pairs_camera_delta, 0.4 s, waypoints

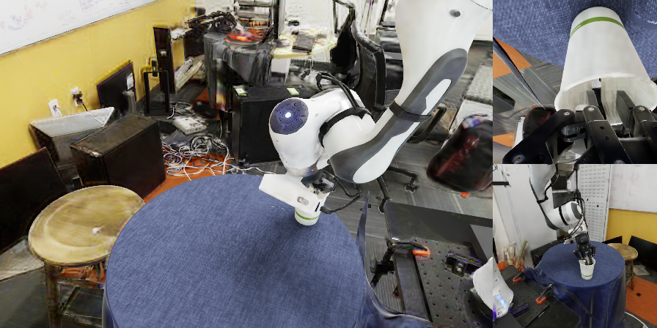R 173 60 844, 30 42 86, -80 -38 46, 27. Camera 631, 4 -81 -58

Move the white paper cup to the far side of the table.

position x=-1 y=-5 z=-13 rotation rx=-5.9 ry=-2.7 rz=+3.1 grip=-1
